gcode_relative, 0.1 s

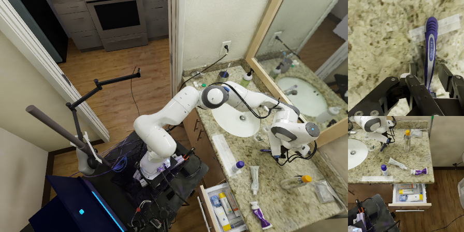R 523 493 16, -5 6 -100, -62 78 8, 37. Camera 296 -186 996, -35 39 -85, 74 67 0

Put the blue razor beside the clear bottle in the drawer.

G91 G1 X0.0 Y0.1 Z0.3 A0.0 B0.0 C0.0 S38.0
